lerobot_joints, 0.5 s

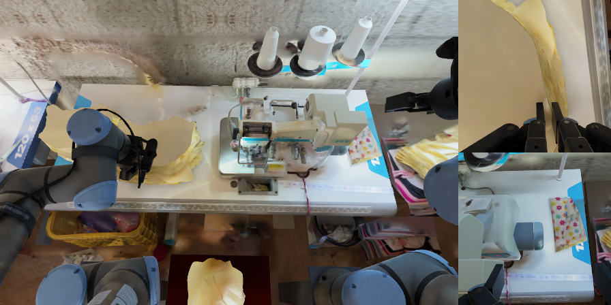R joints -72 -55 -111 -78 82 16, 374 -407 386, 46 0 -89, -1 -100 0, 87. L joints -82 -67 -139 -55 87 107, 348 254 115, 18 -3 -98, -97 17 -18, 10. Camera 12 -15 866, 45 0 -89, 2 -100 1
{"right_j1.pos": -71.8, "right_j2.pos": -54.6, "right_j3.pos": -111.4, "right_j4.pos": -77.6, "right_j5.pos": 82.0, "right_j6.pos": 15.9, "right_grip.pos": 99, "left_j1.pos": -81.8, "left_j2.pos": -66.7, "left_j3.pos": -138.7, "left_j4.pos": -54.7, "left_j5.pos": 86.7, "left_j6.pos": 107.3, "left_grip.pos": 11}

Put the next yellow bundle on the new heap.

{"right_j1.pos": -71.8, "right_j2.pos": -54.6, "right_j3.pos": -111.4, "right_j4.pos": -77.6, "right_j5.pos": 82.0, "right_j6.pos": 15.9, "right_grip.pos": 100, "left_j1.pos": -82.0, "left_j2.pos": -66.0, "left_j3.pos": -136.0, "left_j4.pos": -58.1, "left_j5.pos": 86.8, "left_j6.pos": 107.1, "left_grip.pos": 0}
